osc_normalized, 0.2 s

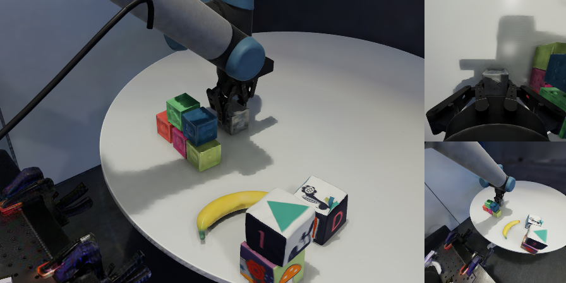R 685 88 39, 0 0 -100, -100 0 0, 45. Camera 40 -646 719, 49 62 -62, 78 -62 0

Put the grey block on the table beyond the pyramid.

[0.000, 0.004, 0.008, -0.004, -0.003, 0.001, -0.99]
